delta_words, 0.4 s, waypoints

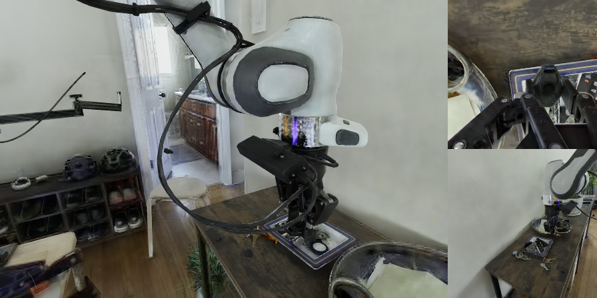R 129 286 388, 0 100 1, -39 -1 92, 35. Camera 376, -2 31 95, 100 5 0

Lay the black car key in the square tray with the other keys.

R right 30 down 4 away 3 ccw 11 close 35
